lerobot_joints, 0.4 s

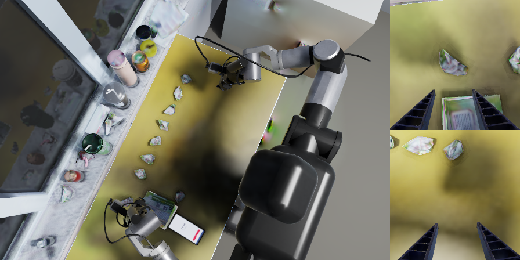R joints -1 -86 20 -110 -66 42 -70, 345 -422 111, 43 6 -90, 15 -99 0, 57. L joints -29 40 -20 -94 34 76 66, 464 258 75, 43 -4 -90, -9 -100 0, 55. Camera 253 53 1429, 7 -16 -98, -91 -41 0
{"right_j1.pos": -0.9, "right_j2.pos": -85.8, "right_j3.pos": 19.7, "right_j4.pos": -110.2, "right_j5.pos": -66.4, "right_j6.pos": 42.5, "right_j7.pos": -70.0, "right_grip.pos": 56, "left_j1.pos": -29.0, "left_j2.pos": 40.4, "left_j3.pos": -20.2, "left_j4.pos": -94.5, "left_j5.pos": 34.4, "left_j6.pos": 75.7, "left_j7.pos": 65.9, "left_grip.pos": 54}

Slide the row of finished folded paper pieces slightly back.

{"right_j1.pos": -0.9, "right_j2.pos": -85.8, "right_j3.pos": 19.7, "right_j4.pos": -110.2, "right_j5.pos": -66.4, "right_j6.pos": 42.5, "right_j7.pos": -70.0, "right_grip.pos": 56, "left_j1.pos": -33.6, "left_j2.pos": 34.2, "left_j3.pos": -22.5, "left_j4.pos": -79.9, "left_j5.pos": 29.6, "left_j6.pos": 68.6, "left_j7.pos": 65.0, "left_grip.pos": 59}
